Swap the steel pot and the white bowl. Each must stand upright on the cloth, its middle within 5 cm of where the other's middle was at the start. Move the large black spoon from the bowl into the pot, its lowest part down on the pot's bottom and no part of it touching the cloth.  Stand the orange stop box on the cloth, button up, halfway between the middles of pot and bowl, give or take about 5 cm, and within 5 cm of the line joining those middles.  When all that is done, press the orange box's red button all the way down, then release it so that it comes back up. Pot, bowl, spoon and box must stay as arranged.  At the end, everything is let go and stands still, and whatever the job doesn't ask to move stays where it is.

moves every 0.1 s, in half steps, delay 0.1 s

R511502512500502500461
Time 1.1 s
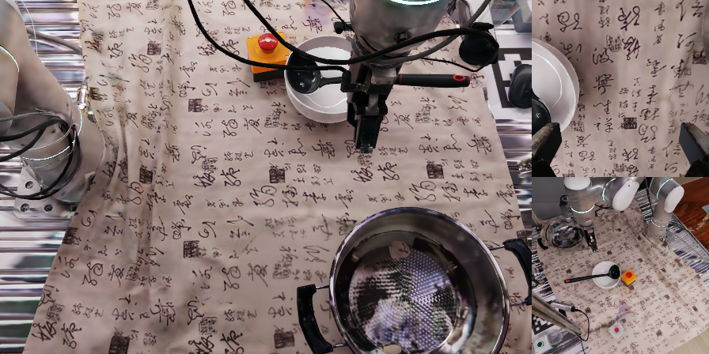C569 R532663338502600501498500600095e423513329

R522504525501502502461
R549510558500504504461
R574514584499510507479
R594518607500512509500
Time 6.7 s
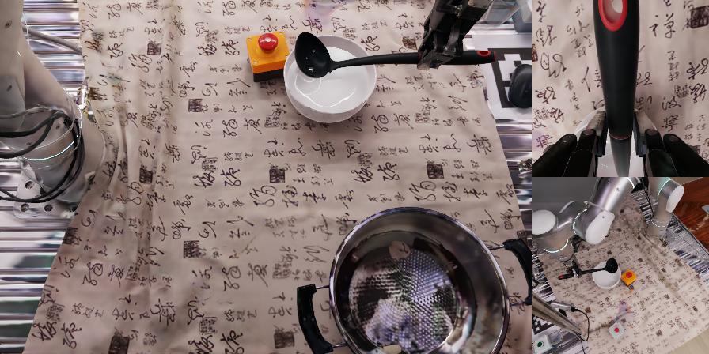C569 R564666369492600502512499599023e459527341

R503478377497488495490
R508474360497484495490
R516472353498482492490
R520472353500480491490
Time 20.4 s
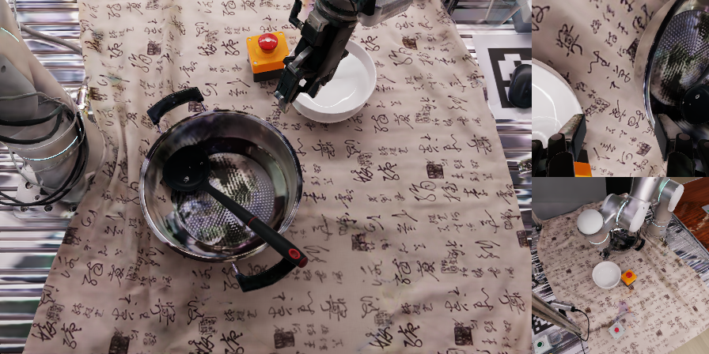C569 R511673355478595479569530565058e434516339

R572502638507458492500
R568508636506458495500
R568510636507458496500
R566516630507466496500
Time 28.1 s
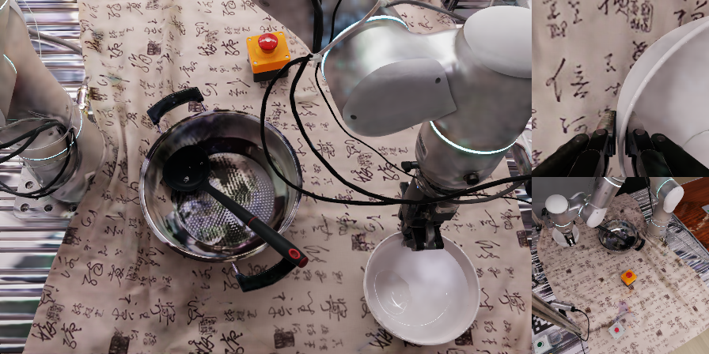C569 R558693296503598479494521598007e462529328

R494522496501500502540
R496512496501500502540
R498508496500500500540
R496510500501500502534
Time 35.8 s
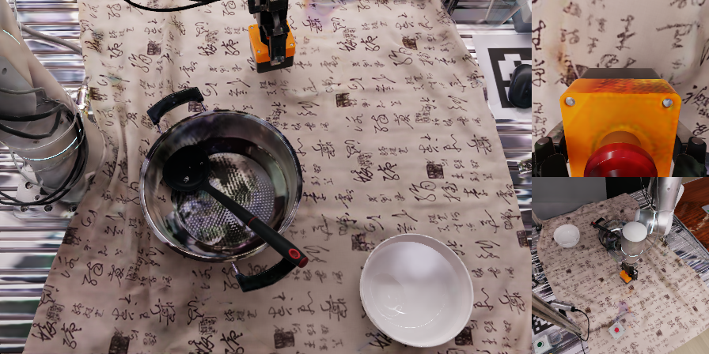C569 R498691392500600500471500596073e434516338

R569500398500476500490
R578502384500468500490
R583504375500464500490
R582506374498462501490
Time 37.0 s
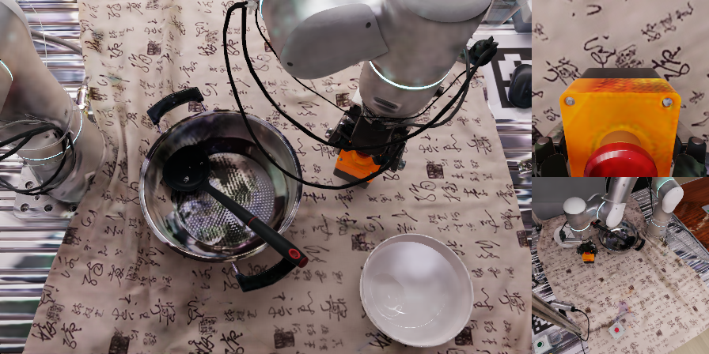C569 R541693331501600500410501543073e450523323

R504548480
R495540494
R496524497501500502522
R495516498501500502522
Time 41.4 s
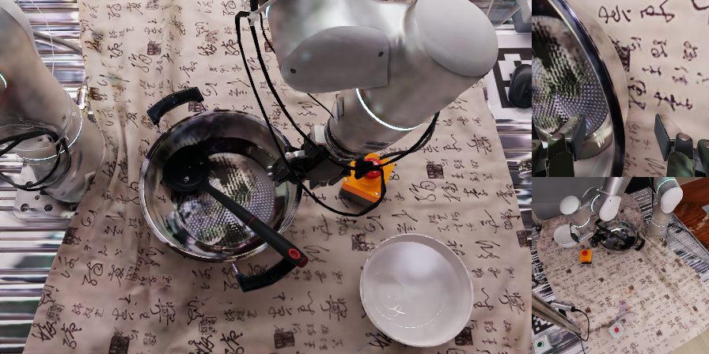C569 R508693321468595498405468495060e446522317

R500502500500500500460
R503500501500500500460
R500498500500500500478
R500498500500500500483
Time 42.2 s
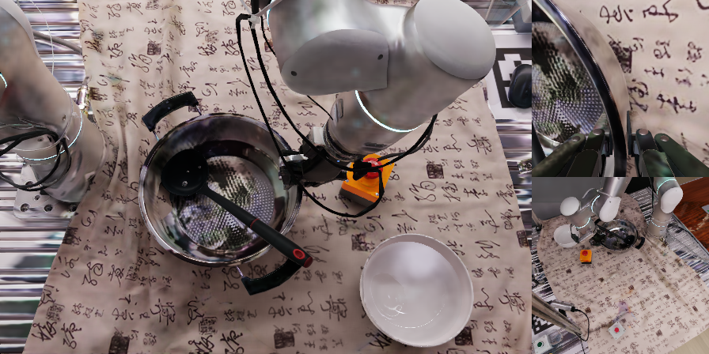C569 R508693321467594498406467495012e447522317

R500482500
R504460500
R512444501
R516448501
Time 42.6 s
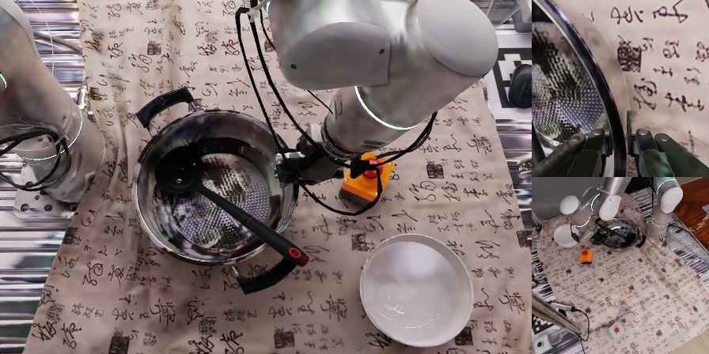C569 R506690321465594498406465495012e445521317

R518460500
R511476499
R506488499
R504494500
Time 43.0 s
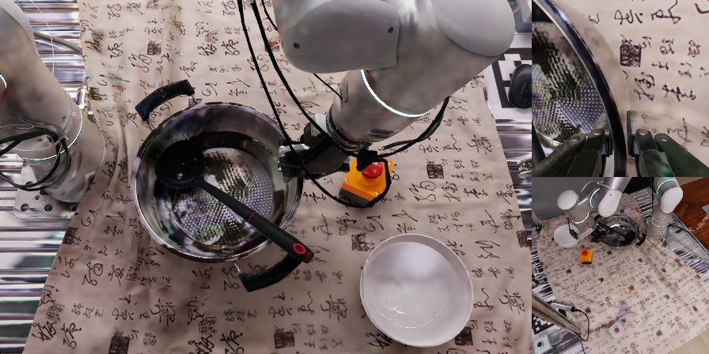C569 R507684321467594498406467495012e441519318

R504494500
R504494500
R504496500
R504496500
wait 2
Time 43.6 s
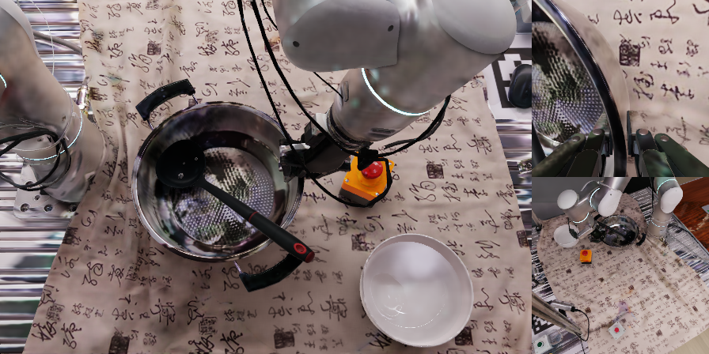C569 R508684321467594498406467495012e440519318

hold
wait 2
R500500509500504500490
R500500518
R502500544500512500490
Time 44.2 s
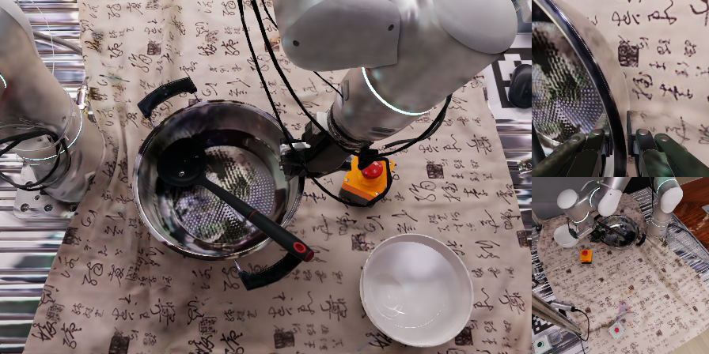C569 R508683322467594499406467496012e440519318

R504500565500520500490
R514498589500532500490
R523498603500542500490
R541500603502546499490
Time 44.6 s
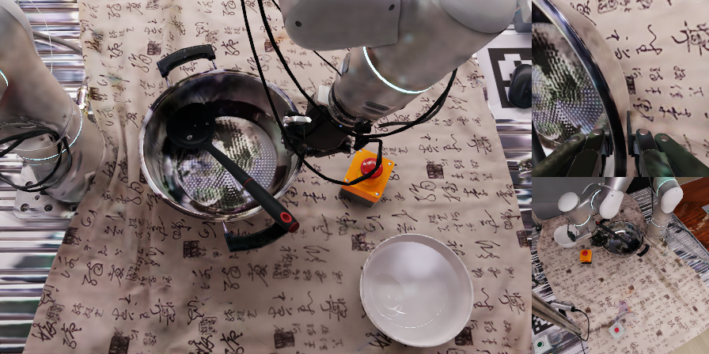C569 R509683335468595505407467517012e441519320

R552504595502548499490
R571506574502550499490
R582506560502550499490
R599510537502550499490
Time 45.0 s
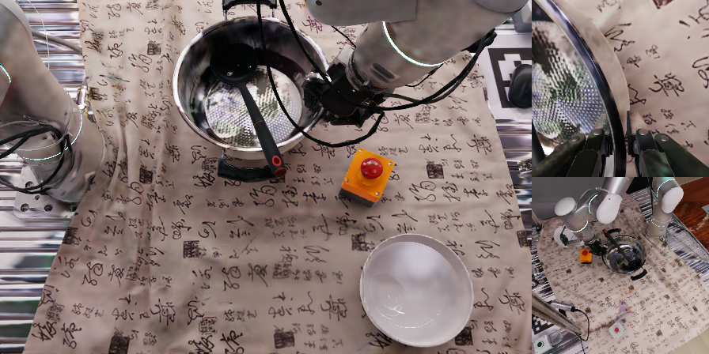C569 R520682352472595516419468549012e447522322

R611514525500550500490
R610524509500544500490
R601530501502534499490
R563540497503520501490
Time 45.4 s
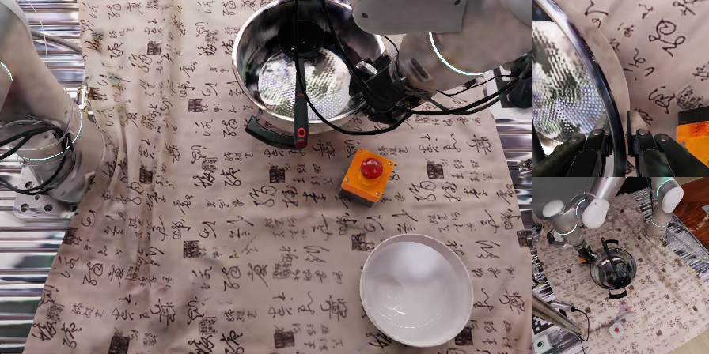C569 R540684356479595524439468572012e457527322

R535548498501510502490
R510542502
R498534505
R497520504500500500540
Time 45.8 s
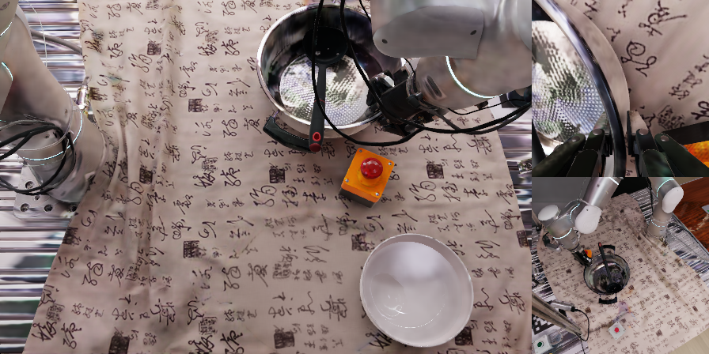C569 R546691355481595526444468576012e464531322

R497514504500500500540
R495510503501500502540
R495508503501500502535
R496508502501500502521
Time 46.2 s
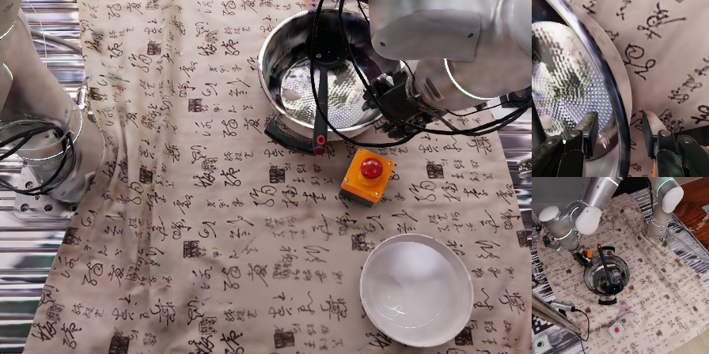C569 R547691356482595526444468576046e465532322

R496510500498500501508
R496508500
R496506500
R497504499
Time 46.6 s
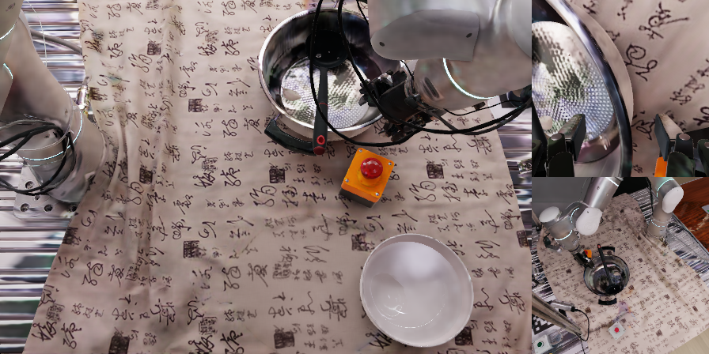C569 R546692356481595526444468576061e465532322

hold
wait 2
R504484494
R506468490
R519430479
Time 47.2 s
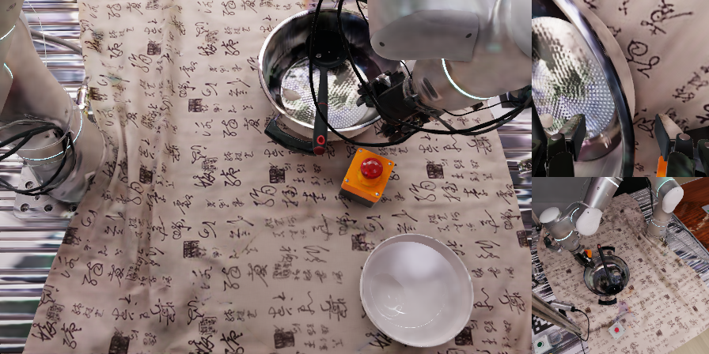C569 R545692356480594526444467576061e464531322

R533396472
R532410444490504485500
R520438420479504477500
R477484397468506476460
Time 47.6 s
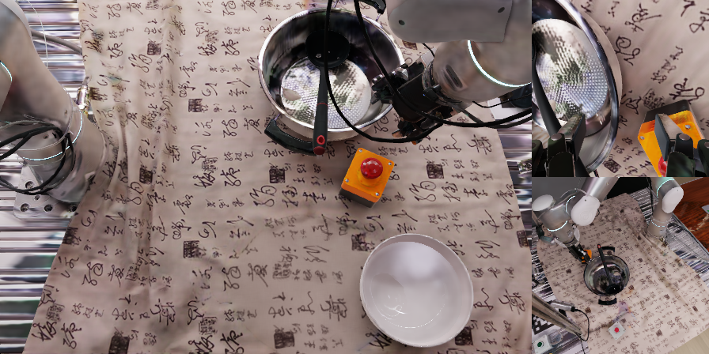C569 R550679347485597521444474578061e457527322

R456516390462506474460
R445526418473502487460
R443524444485500496460
R476508470493502499478
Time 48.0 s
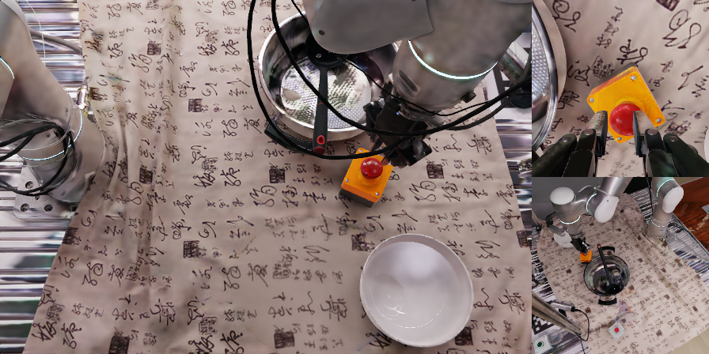C569 R546681330499600502444498583020e446520325

R490498489497500499483
R502494499
R504492500
R504492500
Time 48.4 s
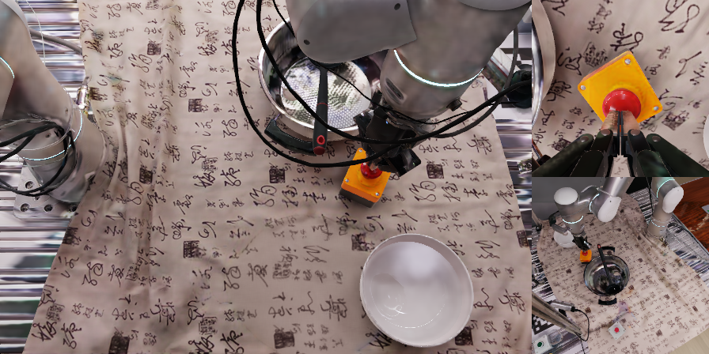C569 R543682327500600500445500583001e445520325

R504492500
R502494499
hold
hold
hold
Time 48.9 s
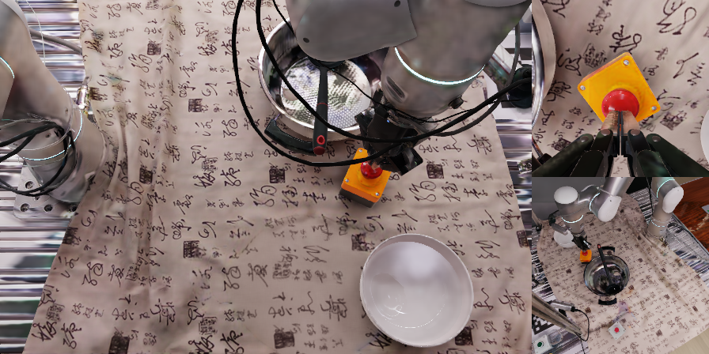C569 R544681327500600500444500583001e444520325

hold
R500508500
R500516500
R498520501
R494524501
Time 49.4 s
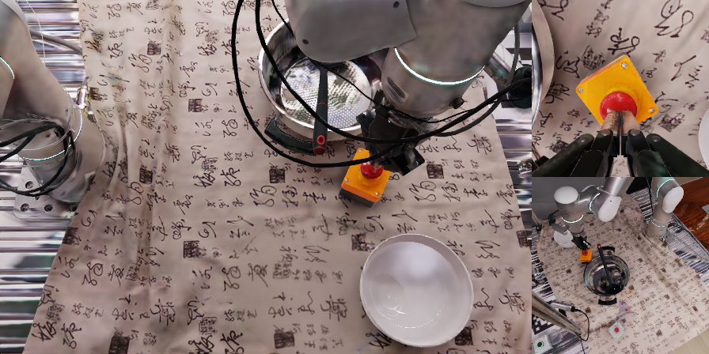C569 R544681327501600500444501583001e444520325

R494522501
R496518500
R496516500
R496514502
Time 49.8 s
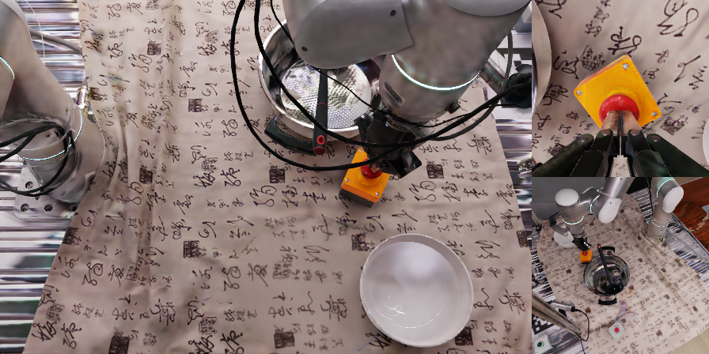C569 R544684327501600500444501583001e446520325

R496510502
R496508502
R496508500
R496508500
R496508500
R496506502
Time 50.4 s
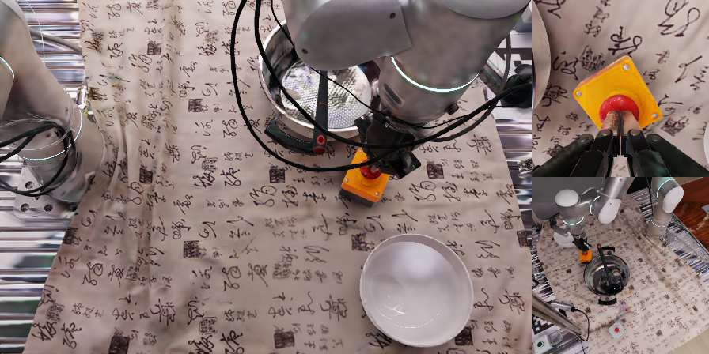C569 R544685327501600500444501583001e446521325

R498504501
R498504501
R498504501
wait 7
R498484501
R498466501
R501424502502500499540
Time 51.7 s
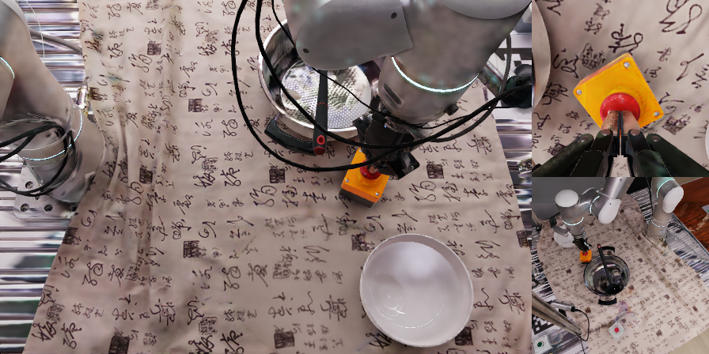C569 R543684327499600499444500583001e445520325

R513386503503500496540
R523390502501502493540
R529412503500500491540
R515452504500500496540
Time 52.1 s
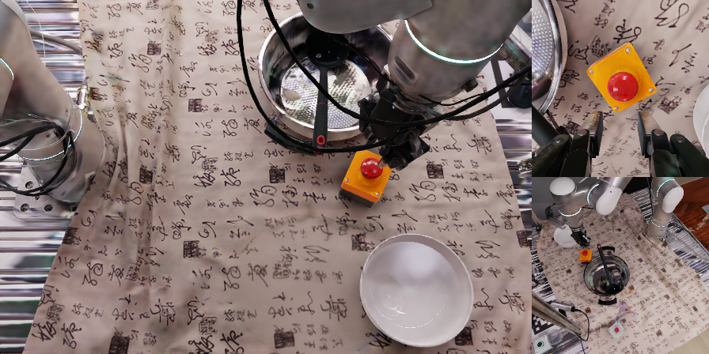C569 R542670327498600500445499583037e437517325

R510476502501500497540
R505488502501500497538
R504490500501500497524
R503490501501500497511
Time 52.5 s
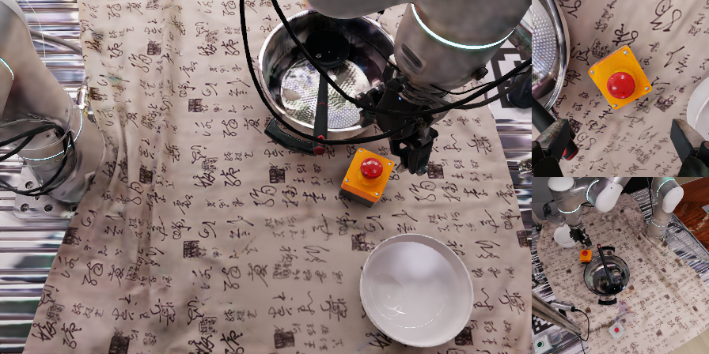C569 R543666327499600500444500583090e435516325

R503492501
R503494501
hold
hold
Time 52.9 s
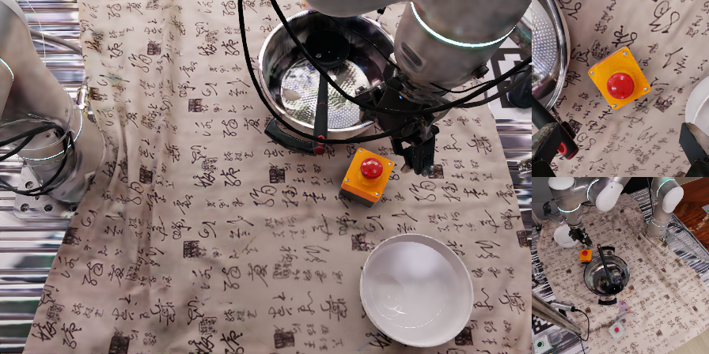C569 R543665327500600500445500583095e434516325

hold
hold
hold
hold
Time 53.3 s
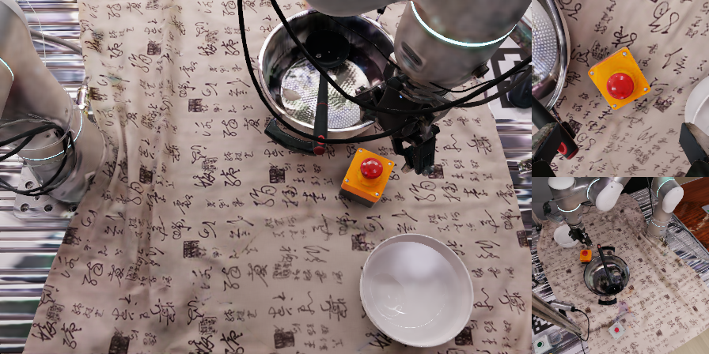C569 R544665327500600500445500583095e434516325

hold
hold
hold
hold
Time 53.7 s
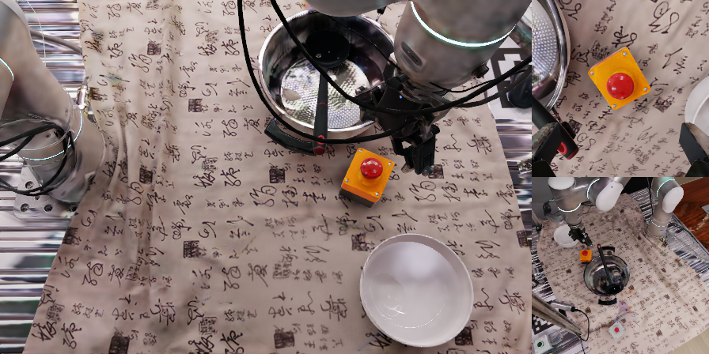C569 R544665327500600500445500583095e434516325

hold
hold
hold
hold
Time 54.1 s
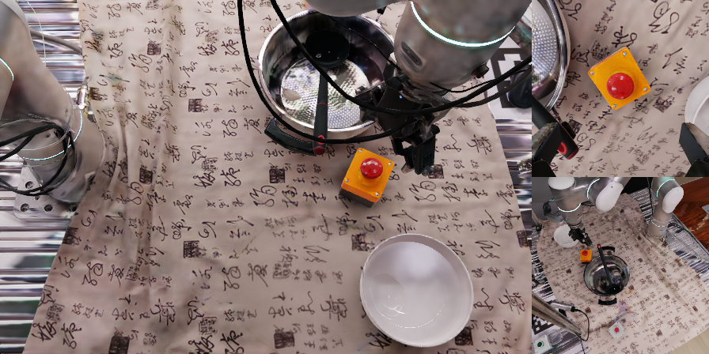C569 R544665327500600500445500583095e434516325

done
